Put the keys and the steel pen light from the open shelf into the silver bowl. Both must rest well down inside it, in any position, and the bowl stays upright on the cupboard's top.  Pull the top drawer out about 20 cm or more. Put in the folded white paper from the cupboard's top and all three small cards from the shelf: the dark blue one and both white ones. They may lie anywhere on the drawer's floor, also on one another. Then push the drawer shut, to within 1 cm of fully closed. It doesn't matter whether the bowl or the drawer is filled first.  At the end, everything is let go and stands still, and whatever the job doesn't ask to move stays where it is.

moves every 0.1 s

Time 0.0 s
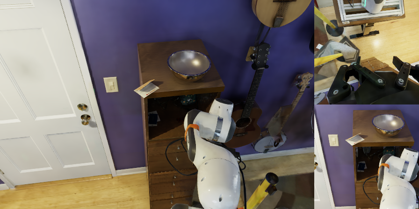C546 R555740386486595473401489513087e532651292

R499504505502500502460
R498507510504500503460
R496514520508500506460
R494520528512500509462
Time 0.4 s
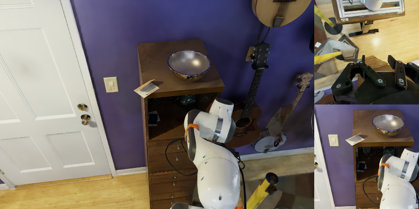C546 R555741390484596477402487512060e532651293

R493526534515500512471
R493530537516500514480
R494525531514500511489
R494525532514500511500
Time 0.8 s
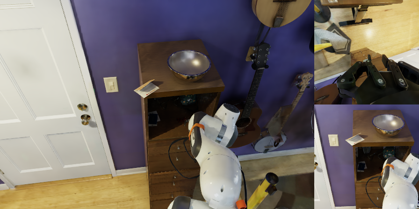C546 R553749400473596491404474510036e533651297

R492525535516500512500
R492522531514500511500
R493524533515500511500
R493526536516500512500
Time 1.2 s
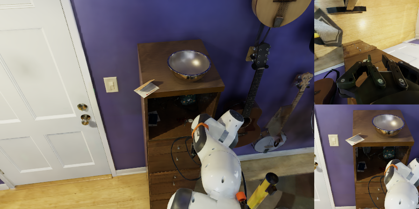C546 R551755409463593504407463506036e535651302

R494522532515500510500
R495525533515500510500
R495524534515500510500
R495522532515500509500
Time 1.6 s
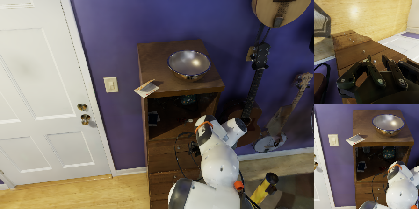C546 R549762419453586517412452501036e536652309

R497521529513500508500
R498518526511500506500
R499515523510500505500
R500511521509500504500
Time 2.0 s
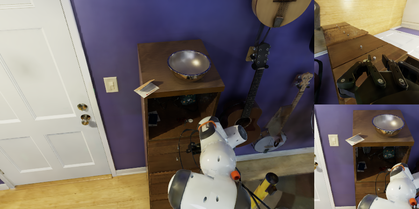C546 R547767425446580525416445496036e536653316

R501508519508500503500
R502505515506500502500
R503504514505500501500
R502503513505500501500
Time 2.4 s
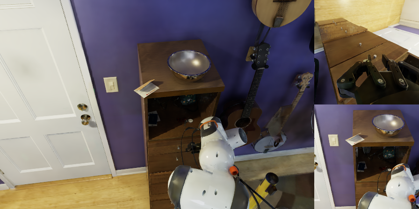C546 R547769428444578529418443493036e536654320

R502504514505500502500
R502505514505500502500
R502505512505500502500
R502503510504500501500
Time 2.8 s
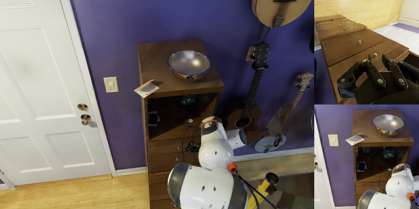C546 R546771430443576531419442492036e536655322

R503501507503500501500
R503499506
R503498505
R502498504
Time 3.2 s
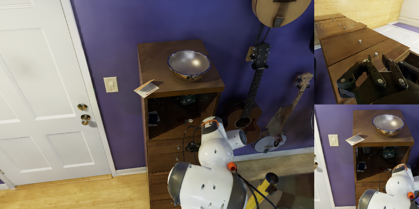C546 R547771431442575532419442491036e536655323

R502499503
R500499502
hold
hold
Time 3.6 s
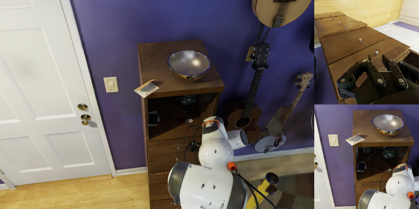C546 R547771432442575533419442490036e536655323

hold
hold
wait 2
R494505502
R489510505
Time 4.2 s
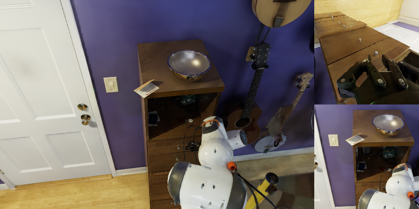C546 R546771432442574533420441490036e536656324

R481517509
R477522512
R482520511
R485520511
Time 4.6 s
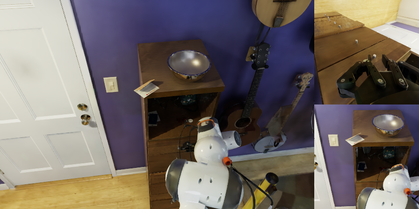C546 R540776434440573532421440490036e535657328

R488517511501501497500
R490515511501501497500
R491513510501501497500
R492512508
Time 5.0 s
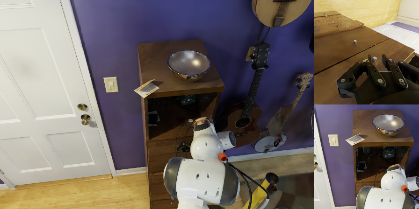C546 R536779437440573532421440490036e534658331

R494511508
R495510507
R495509507
R495509506
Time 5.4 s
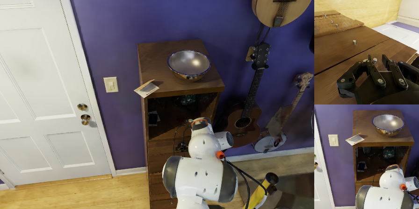C546 R534781438440573532421440489036e533659333

R495509506
R497507505
R499506504
R501504503
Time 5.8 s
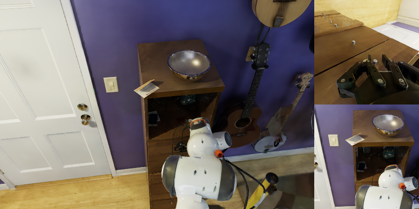C546 R533783439440573532421440489036e532659334

R501503502
R501503502
R501503502
R501502501
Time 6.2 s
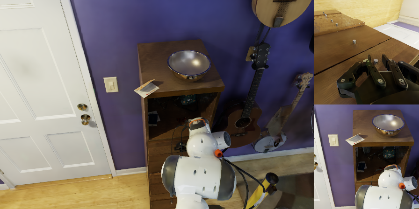C546 R533783439441574533420441490036e532660334

hold
R501501498
R501501498
R501500497
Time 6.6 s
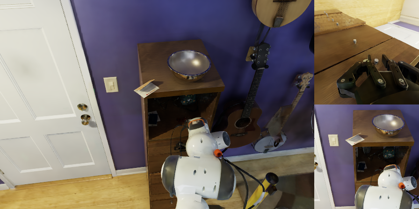C546 R533783440442575533419442490036e532660334

R501500498
hold
hold
R499499499
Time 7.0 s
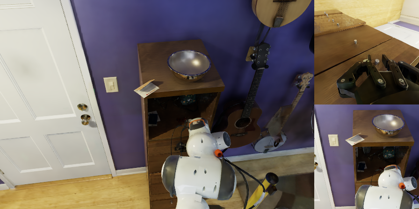C546 R533784439442575533419442490036e532660334

R499499499
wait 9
R499498499500500500464
R499498499500500500464
R499499499500500500468
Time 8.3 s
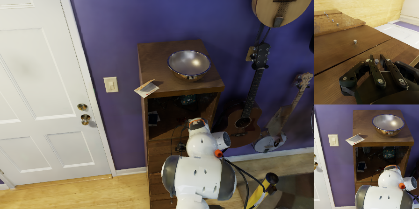C546 R533783439442575533419442490019e532659334

R500500500500500500477
R500500500500500500486
R500501500499500500488
R501501492499500500488
R502501484499500500488
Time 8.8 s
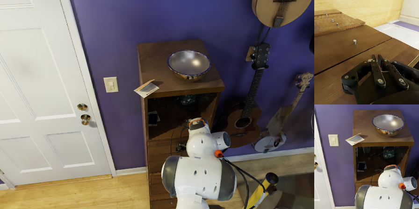C546 R533783439442574533419442490012e533659333

R504501469
R505501456
R505501458
R506501452
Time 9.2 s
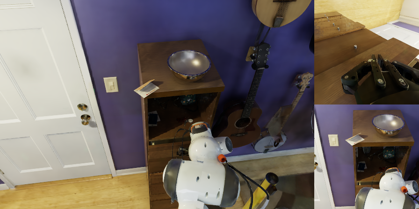C546 R534783431442574534420441490012e533657328

R506501449
R506501446
R507501442
R507501440
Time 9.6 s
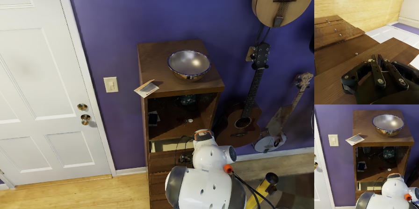C546 R535783419442574534420441490012e535654319

R507500439
R507500439
R507500439
R507500440
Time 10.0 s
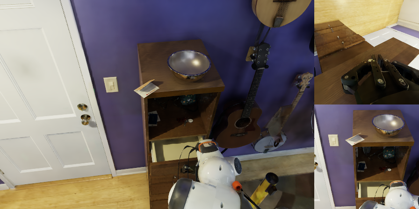C546 R537783406442574534420441491012e536652308

R505500455
R504500460
R504500465
R503500467
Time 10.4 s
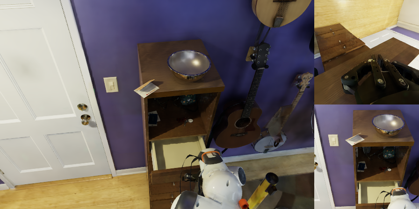C546 R538783393442574534420441491012e536651297

R503500469
R503500472
R502500480
R501500483
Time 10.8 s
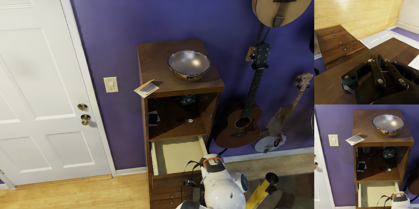C546 R539783387442574534419441491012e535652290

R501500485
R501500485
R501500484
R501500484
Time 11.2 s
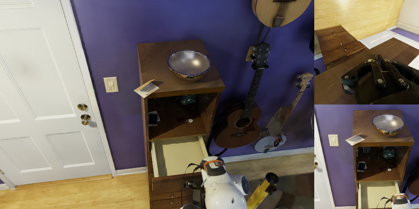C546 R539783384442574534419442490012e535652288

R501500484
R501500487
R500500490
R500500492
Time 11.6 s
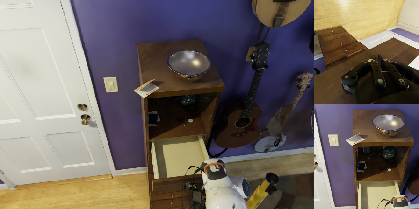C546 R540783382443574534419442490012e534652285

R500500494
R500500494
R500500494
R500500495
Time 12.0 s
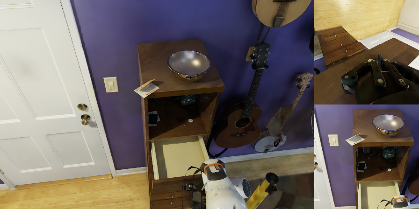C546 R540783381443575534419442490012e534652284

R500500497
hold
hold
hold
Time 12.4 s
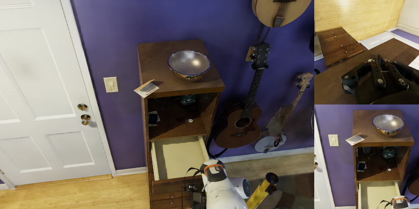C546 R540783380443575533419442490012e534652284

hold
hold
R499500501500500501514
R499500501500500501513
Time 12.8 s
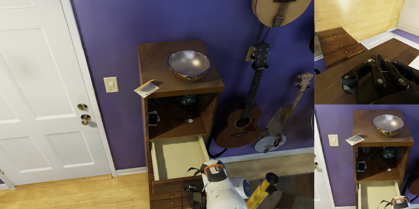C546 R539783380442575533419442490016e534652284

R499500501500500501512
R502500503
R508494499
R512489496
